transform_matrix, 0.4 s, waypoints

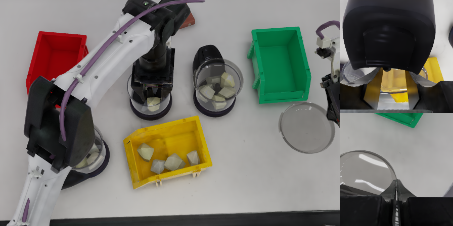R 266 -311 167, 39 16 -91, 41 -91 1, 3. L 352 51 75, -1 1 -100, -6 -100 -1, 38. Camera -1 13 868, 36 0 -93, -1 -100 0
right matrix: 0.826 0.407 0.389 0.266 0.373 -0.913 0.163 -0.311 0.421 0.011 -0.907 0.167; gripper: 0.003
left matrix: 0.998 -0.062 -0.010 0.352 -0.062 -0.998 0.011 0.051 -0.010 -0.010 -1.000 0.075; gripper: 0.038

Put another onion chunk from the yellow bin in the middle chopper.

right matrix: 0.826 0.408 0.389 0.266 0.373 -0.913 0.164 -0.311 0.422 0.009 -0.907 0.167; gripper: 0.000
left matrix: 0.979 -0.001 0.206 0.338 0.018 -0.996 -0.086 0.053 0.205 0.088 -0.975 0.183; gripper: 0.037
